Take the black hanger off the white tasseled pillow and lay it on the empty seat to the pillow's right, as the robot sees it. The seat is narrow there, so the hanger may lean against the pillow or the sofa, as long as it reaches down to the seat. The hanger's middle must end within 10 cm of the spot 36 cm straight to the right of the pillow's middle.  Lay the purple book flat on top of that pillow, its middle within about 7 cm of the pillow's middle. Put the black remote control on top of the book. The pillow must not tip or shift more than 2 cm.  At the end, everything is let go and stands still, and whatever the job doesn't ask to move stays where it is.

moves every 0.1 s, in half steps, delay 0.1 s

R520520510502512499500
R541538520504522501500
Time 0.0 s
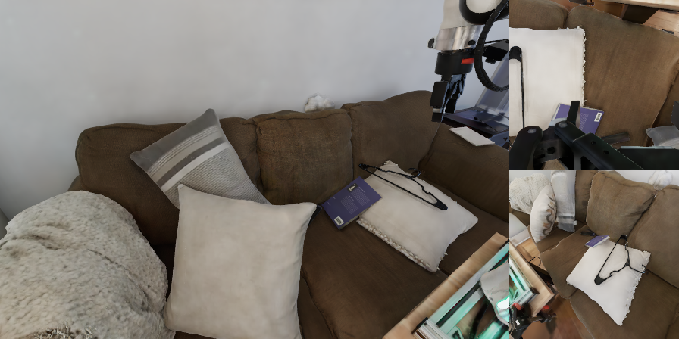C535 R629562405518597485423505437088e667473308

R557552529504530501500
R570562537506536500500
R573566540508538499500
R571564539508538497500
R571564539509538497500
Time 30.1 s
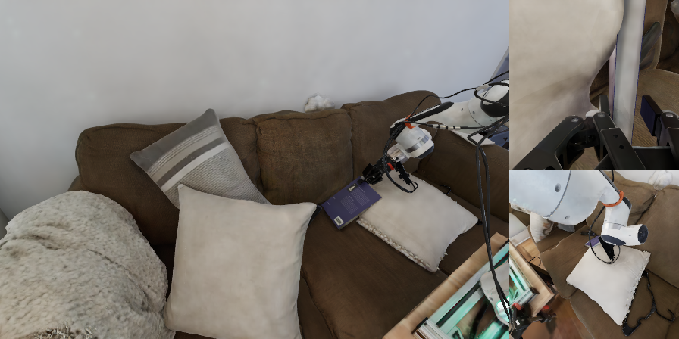C535 R632676480433572482432430477032e679550402

R499496496498500501473
R499496496498500501482
R499496496498500501483
R499496496498500501483
R499496496498500501483
R499498496
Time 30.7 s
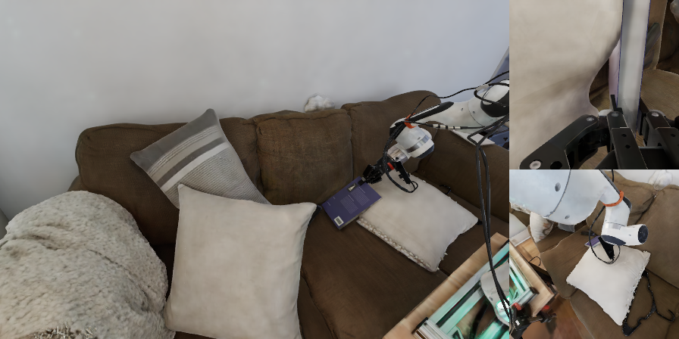C535 R632676480433572481432430477017e679550401

hold
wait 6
R516458490496500506490
R530414483493500511490
R554386477492506520490
R571368478491514524490
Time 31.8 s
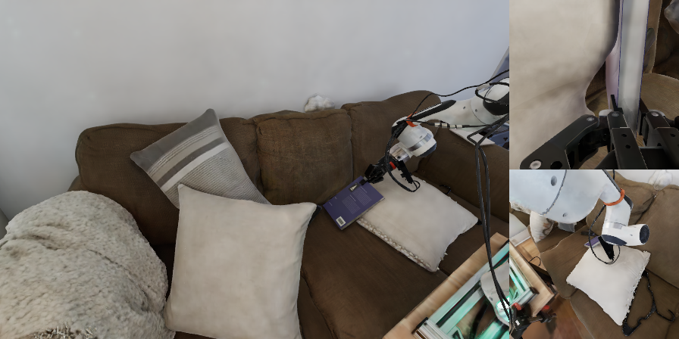C535 R635671478431569478434428479016e683546400

R580384481497526528490
R579406479503534533490
R547436484505528528490
R543452485507530527490
R546458493509532526490
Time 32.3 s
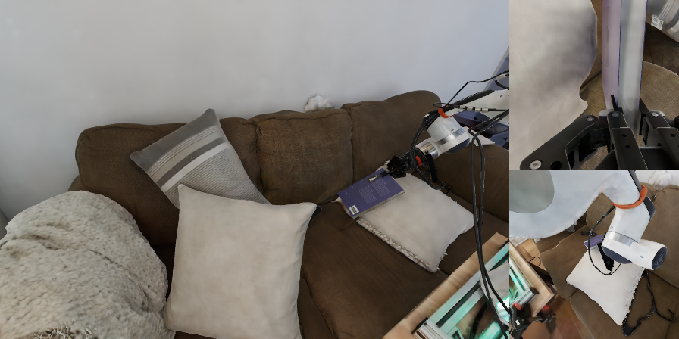C535 R651658473421560488441420492016e694536394

R535462503510528522490
R551462506512532521490
R562460508512536523490
R551462512513532519490
R561462511513534521490
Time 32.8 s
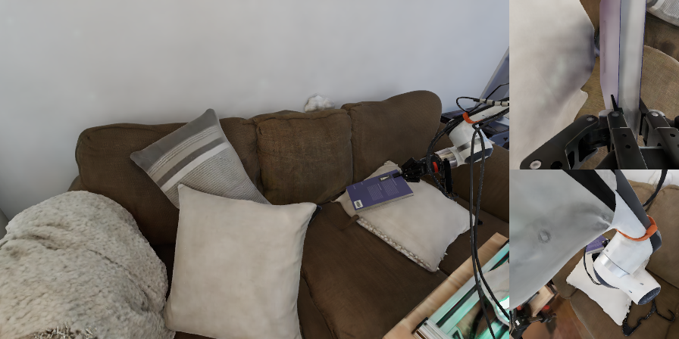C535 R664655469413549505451413503016e705534386

R567460511513536521490
R554462515513532519490
R561460513513534521490
R568458513513538521490
R556460515513532519490
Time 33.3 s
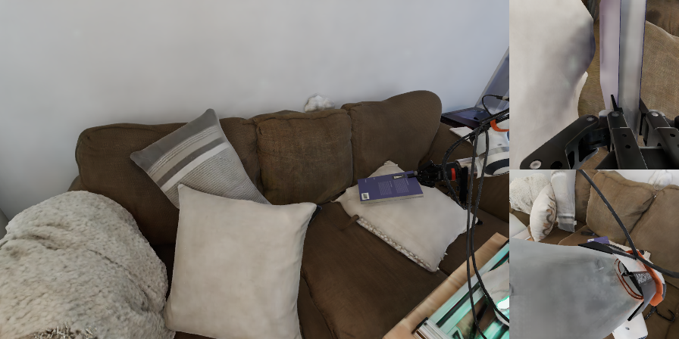C535 R675653466411540522461408509016e714533378

R566462513513536521490
R572464513514538523490
R555466517513532519490
R562476519516534522490
R569482523517538524490
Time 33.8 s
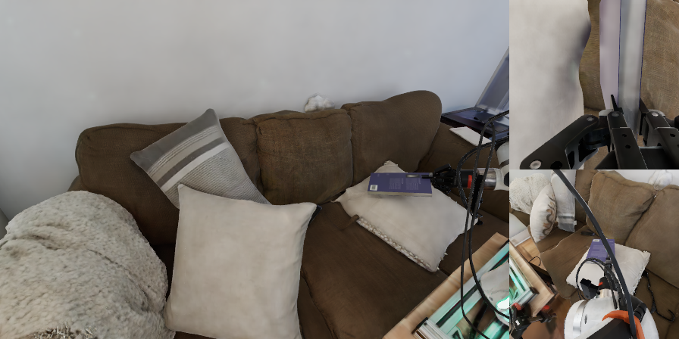C535 R689651463414532541472405515016e721533370

R576500529519536525490
R578514530520530523490
R576520535522526520490
R567520540520520516490
R553522543520516514490
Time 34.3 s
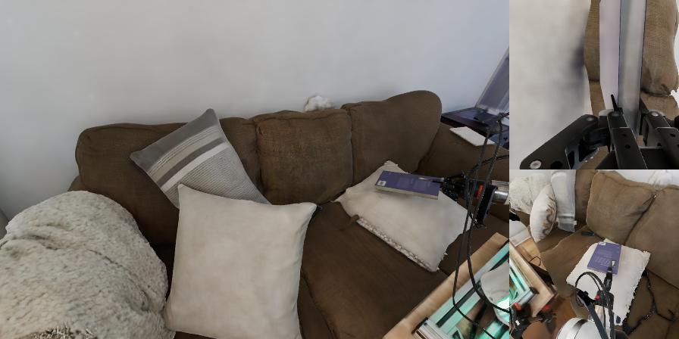C535 R701655462420523556484403516016e727540363

R538520544518512511490
R529518541518510509490
R526514538515508507490
R522510535515506506490
R522510533514506504490
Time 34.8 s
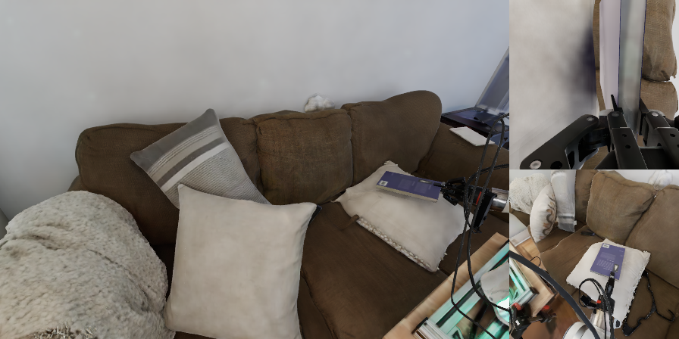C535 R705661464422517560489402514016e728549362

R519514530511506502490
R518516528511506501490
R518518528511506501490
R517516526511504501490
R517514526508504499490
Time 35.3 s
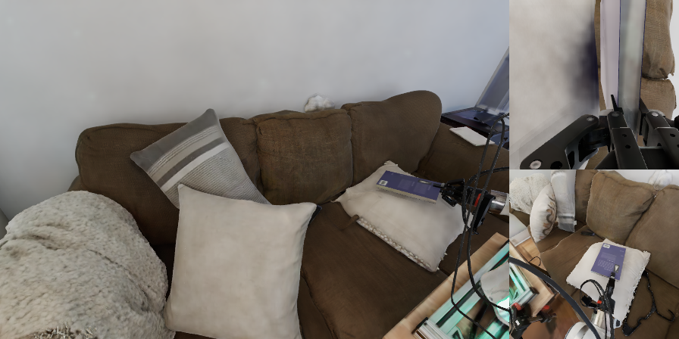C535 R705662464422515561490401512016e729552362

R517510526508504499490
R515508526508504497490
R515508525508504497490
R515508525508504497490
R515506525508504497490
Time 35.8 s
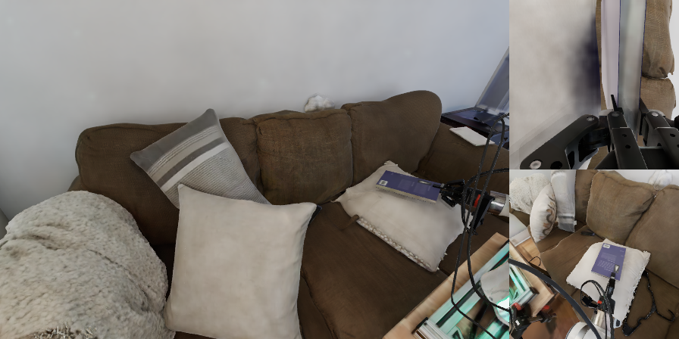C535 R705663465422514561491401512016e728554363

R513504521506504498490
R512502515506504498490
R508498510
R506496504
R503494501
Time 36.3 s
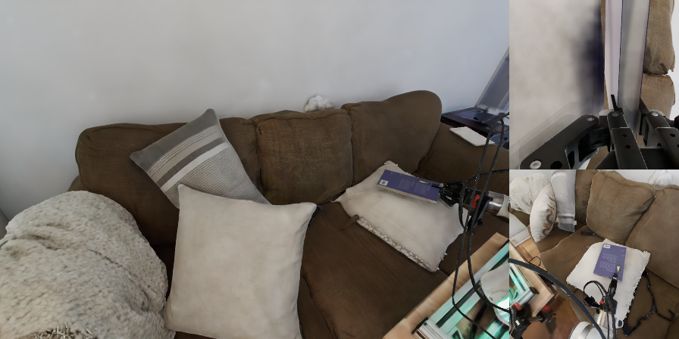C535 R707664467423514563490401509016e728557363

R502494499
R499494498
R499494498
R499494496
R499494496
R499494496
R497494497
R495496498
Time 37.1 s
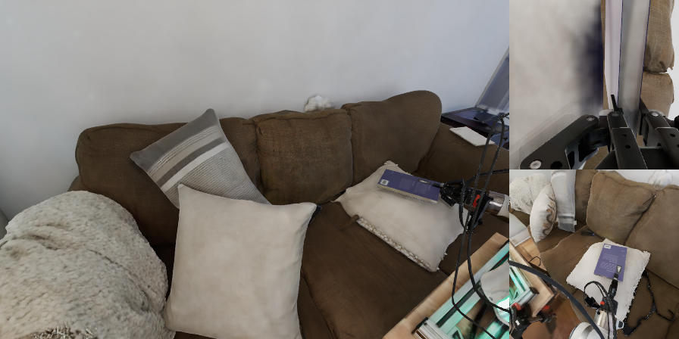C535 R708664468424513563489401508016e728557363

R495496498
R495498498
R495498498
R497498497
hold
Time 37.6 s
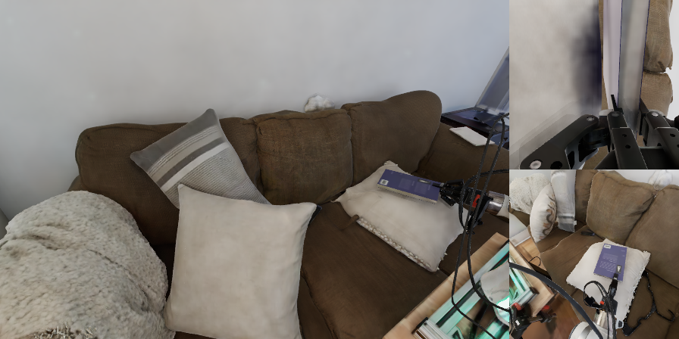C535 R707664468424513563490401508016e728557363

hold
hold
hold
hold
hold
hold
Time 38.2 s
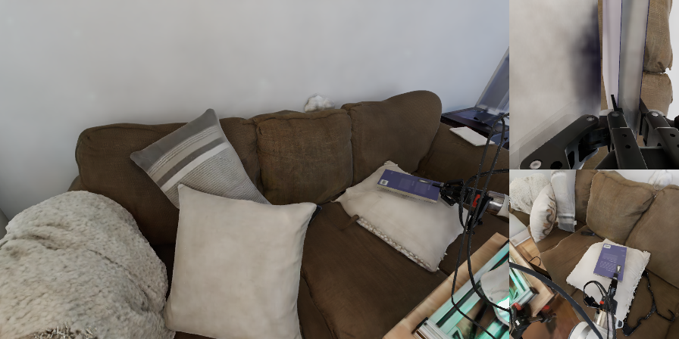C535 R707663467424513563490401508016e728556363

hold
hold
hold
R500502500498500501530
R500502500498500501530
R500502500498500501529
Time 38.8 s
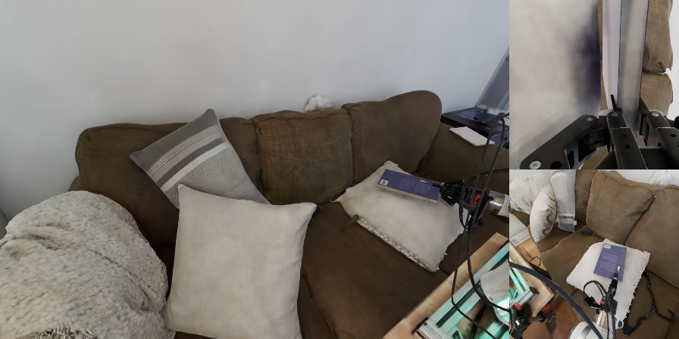C535 R707663467424513563490401508022e728556363

R500502500498500501520
R502502499500500500511
hold
hold
hold
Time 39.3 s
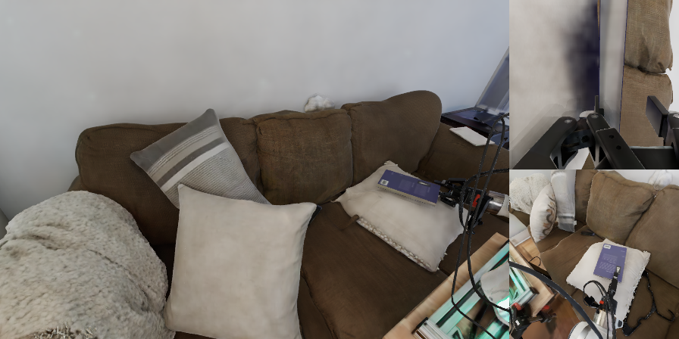C535 R707663467424513563490401508047e728556363

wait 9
R517508488
R533512474
R555512456
R567508443
R561504443
R546460450494494494500
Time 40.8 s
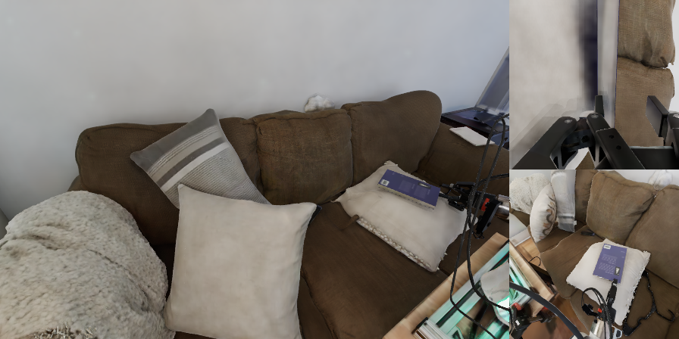C535 R716665462425514565489401509047e729555361

R531422460484494484500
R484390472474492473500
R445372477464490464500
R405404476462492462500
R379440474464494464500
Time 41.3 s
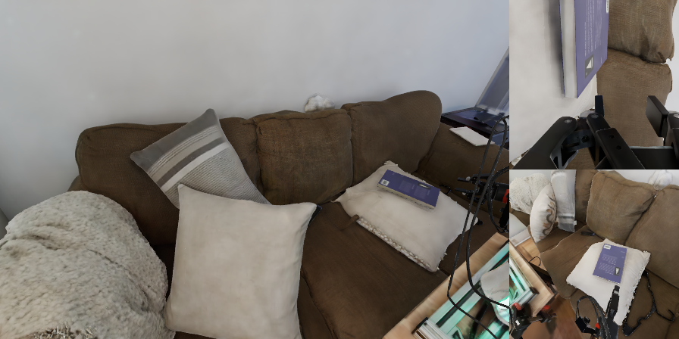C535 R721648459427529562477404517047e728536358

R366476468467496467500
R390500464474496475500
R399508465478498478500
R405510469481498477500
R400510475483500476500
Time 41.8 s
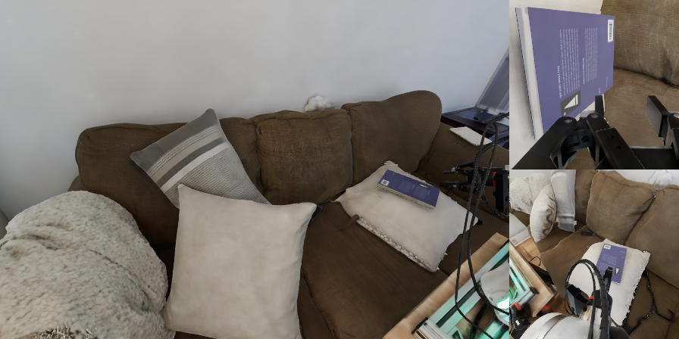C535 R704645457432547556464412531047e717515363

R413506479487498479500
R409506481486496477500
R409504481485494475500
R401506483485496474500
R416504483488494477500
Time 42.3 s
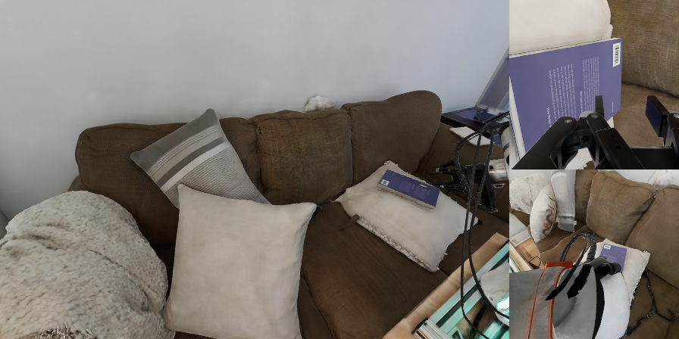C535 R687646456438560551455420540047e708506367

R411502482487494475500
R413502481485494475500
R405504482485496474500
R420502483486496477500
R416504483486494477500
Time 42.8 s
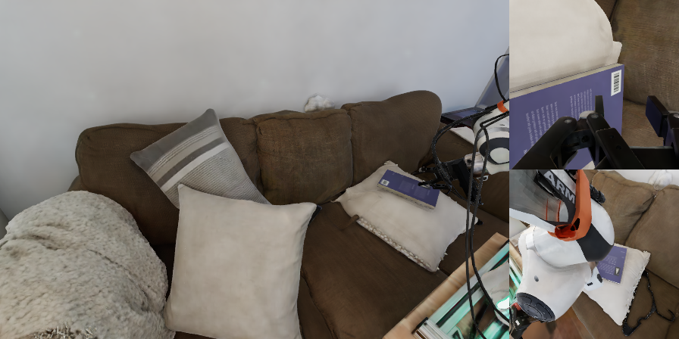C535 R671647455445571544446430546047e698502371

R416504483485496475500
R407504483483498474500
R421502485485498480500
R417504486484498478500
R418506488484498478500
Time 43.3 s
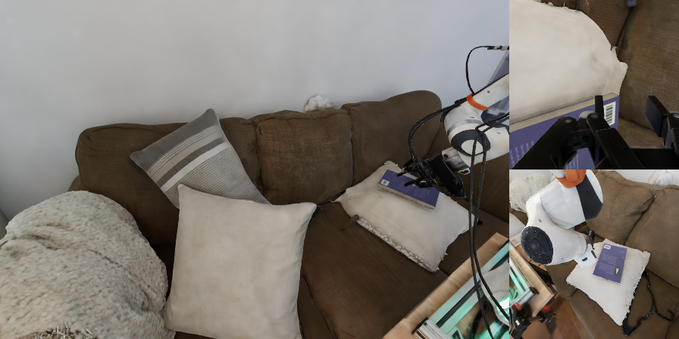C535 R657648454453580537438440551047e689500376

R411510488483498476500
R425508490485498480500
R422512493487500479500
R421516498486498477500
R416522502485498475500e381502530
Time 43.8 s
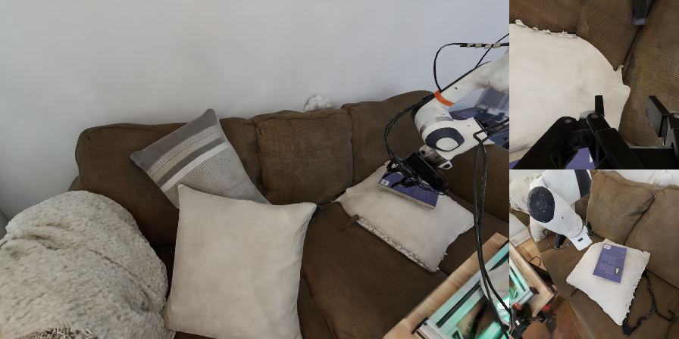C535 R642650452462588529432452556047e677499381

R431522503487498479500
R427522504491498480500
R425522505493498481500
R422528506493496481500
R439526506495496485500
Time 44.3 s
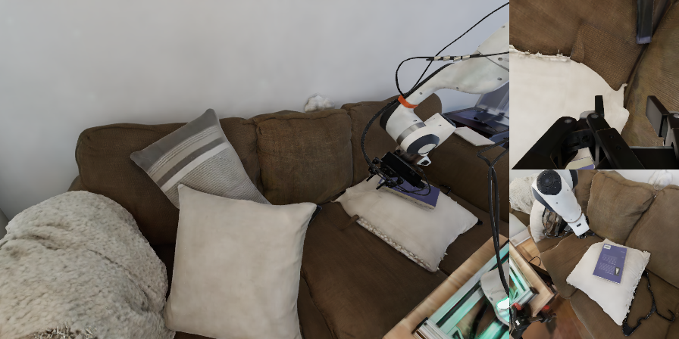C535 R627654452470593521428464559047e658500385

R432532505495496485500
R425540505494496487500
R420550507491496486500
R430550505492496488500
R427556504492496488500
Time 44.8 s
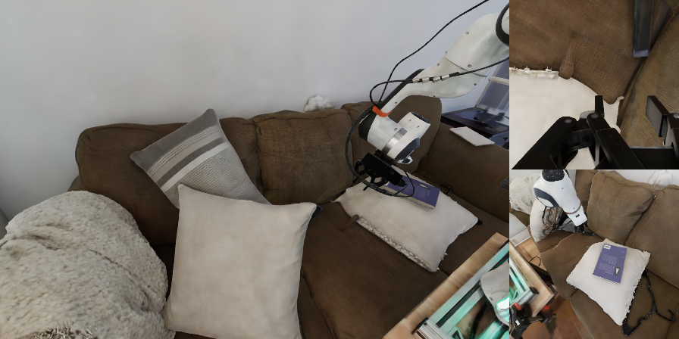C535 R614657452478596518425472560047e640502385

R425562505492494488500
R420568507489494487500
R434560506492494488500
R430562507492494488500
R428566506491494486500
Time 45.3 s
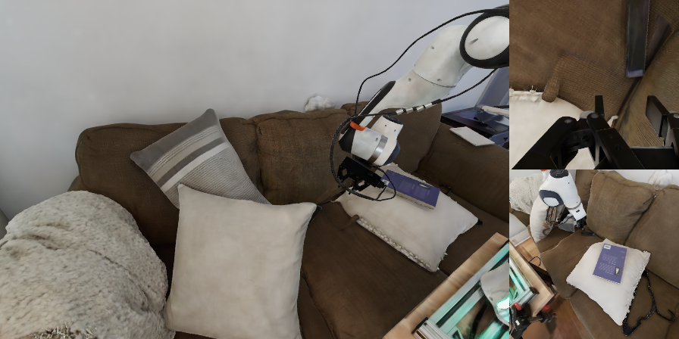C535 R600663453483598513423479561047e623509383

R422570508489494487500
R435564508492494488500
R437572507493494486500
R439580506491494486500
R437586507490494484500
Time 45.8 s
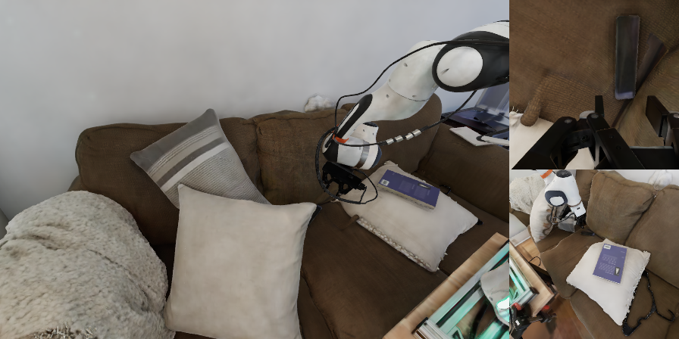C535 R587671453488599508422486561047e610518380

R447578506493494486500
R458580506496494489500
R470578504497494492500
R478574503496496495500
R484568503496496495500
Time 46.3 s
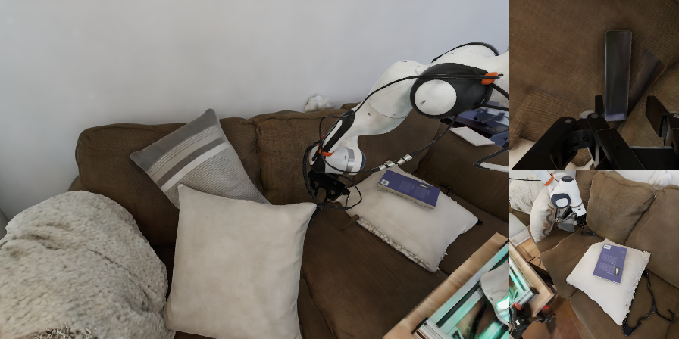C535 R578680454492600506421491561047e602529378

R484560501496496495500
R485552499496496495500
R486548496496494495500
R487544494496494495500
R489544493498494494500
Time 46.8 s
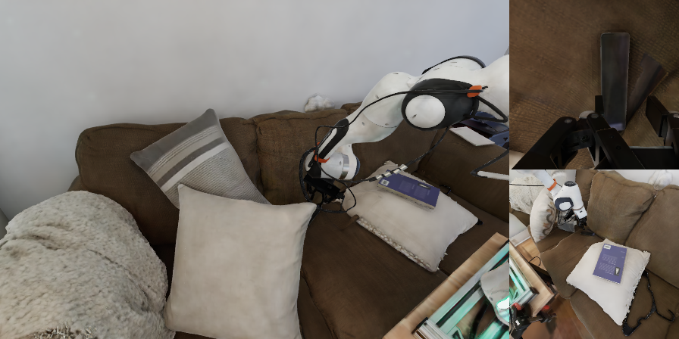C535 R576686455493600505421491561047e601535379

R489544493499496496500
R491540493499496496500
R495536491499496496500
R495530491499496496500
R497526491497496497500
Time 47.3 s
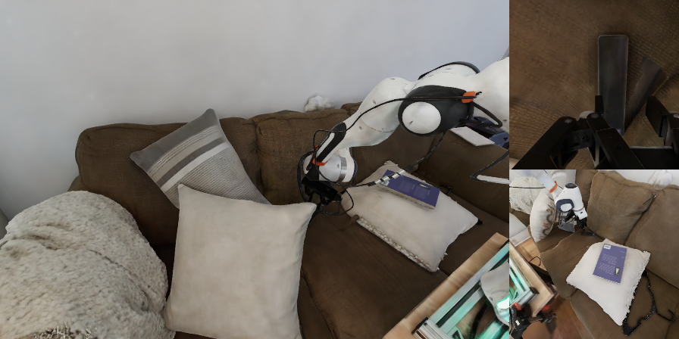C535 R574689456493600505421491561047e600539380

R497524491497496497500
R497524491497494497500
R499524490497496497500
R497518492
R496510495
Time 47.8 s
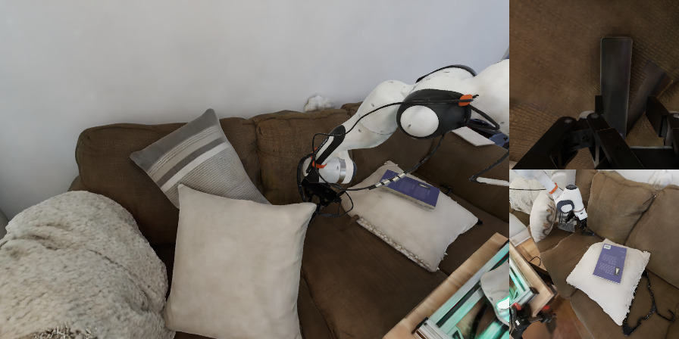C535 R574691455494600504420493560047e600540380

R497502497
R497496499
R498494501
R500496500
R502496499
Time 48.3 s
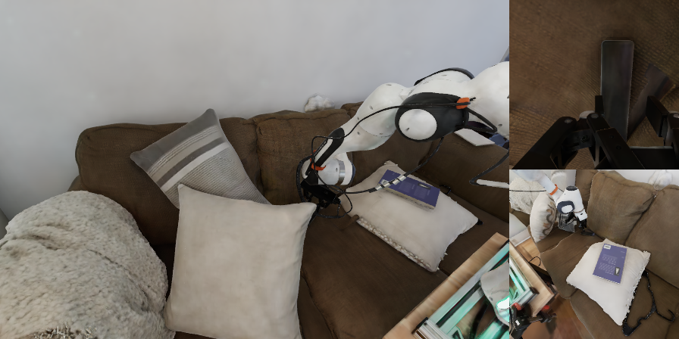C535 R574693455494600504420493559047e600542380

R504496499
R504496499
R504496499
R504496499
R504496499
R501496497
R501496497
R501496496
R501496496
R501498496
R501498496
hold
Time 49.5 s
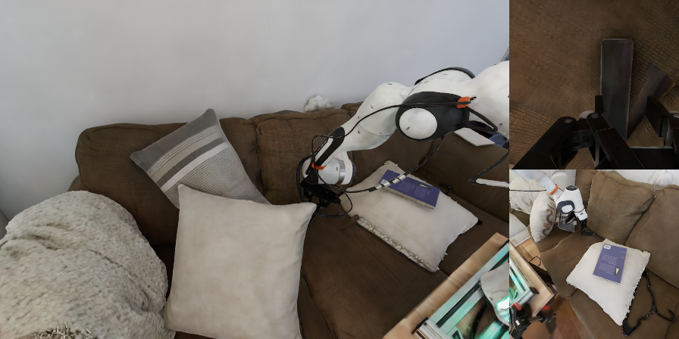C535 R574692455494600504420493560046e600541380

hold
hold
hold
hold
hold
R499526503502500499516
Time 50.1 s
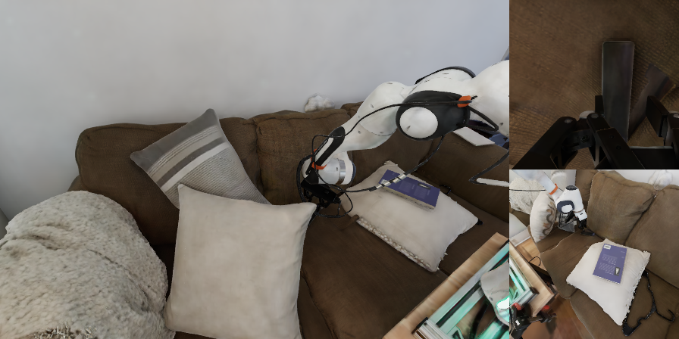C535 R574692454494600503420493560046e600541380

R497546503502500499516
R498560505502500499513
R498556511
R496558518
R493554522
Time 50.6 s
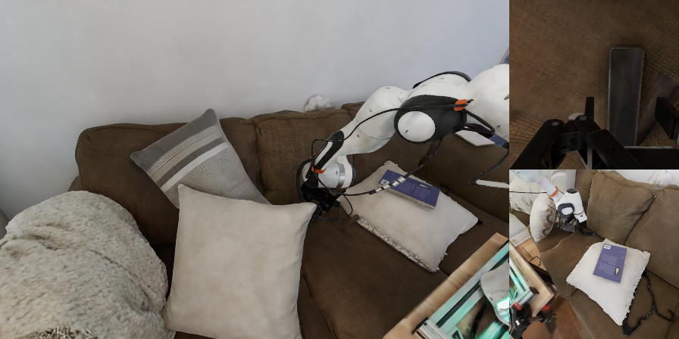C535 R574697452495600502420495560063e600544380

R489550523
R489548523
R491544522
R491542522
R492542520
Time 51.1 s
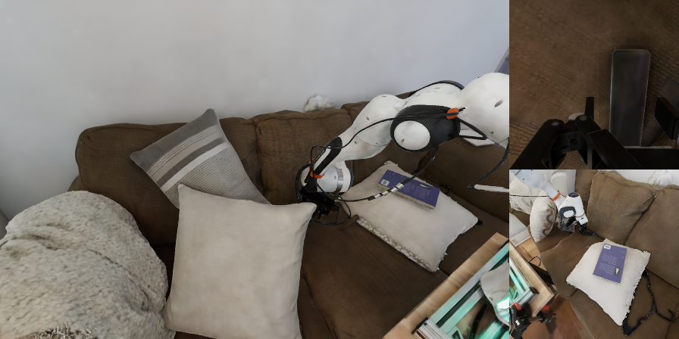C535 R574702453495600502420495559063e600549381

R492542520
R492536520
R492530520
R491524518
R493522517
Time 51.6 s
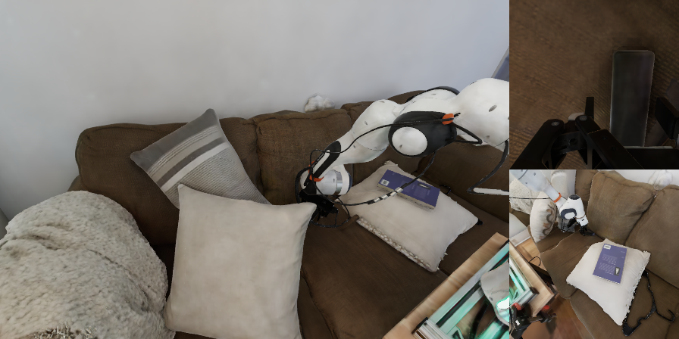C535 R574705453495600502420495559063e600553382

R493520517
R494518515
R498514511
R499508509
R499502504
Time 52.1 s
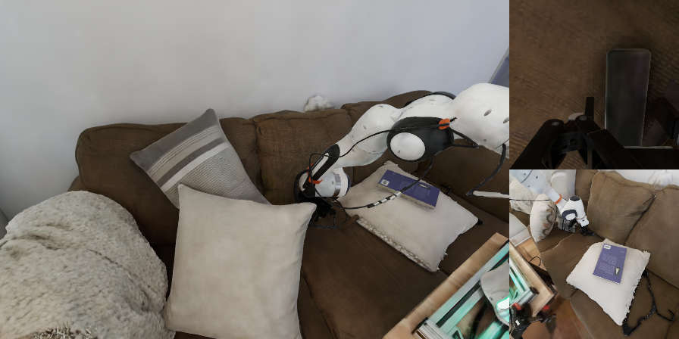C535 R573708455494600503420493560063e600556382

hold
R503496501
R502496499
R504496499
R504496499
R504496499
R504496499
R503496497
R503496497
R502496495
R502496495
R502496495499500498460
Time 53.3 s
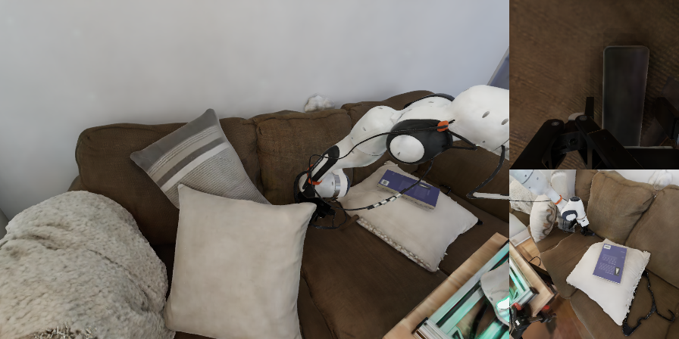C535 R573708456494600505420493560063e600557382

R502496495499500498460
R501496496499500498460
R501496496500500500460
R499498496500500500460
R499498498500500500462
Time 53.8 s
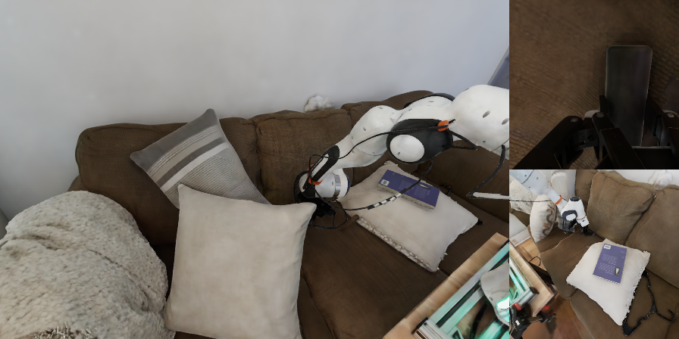C535 R573708455495600504420493560038e600556382

R497498499500500500462
R498498501500500500462
hold
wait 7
R513456487
R527410474498498501490
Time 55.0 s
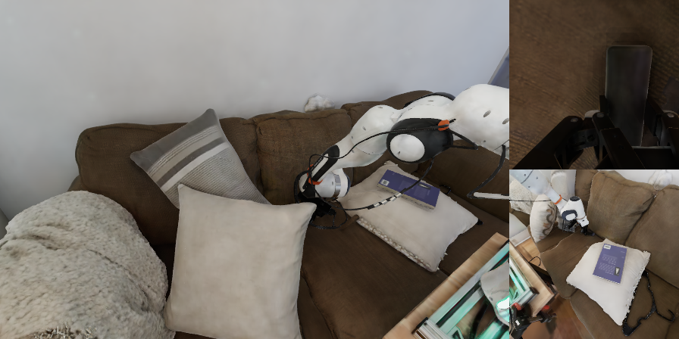C535 R573707455495600504420493560038e600554381

R546370474497490499490
R562342477497482497490
R576334480496476495490
R585334477494474494490
R600348476491472493490
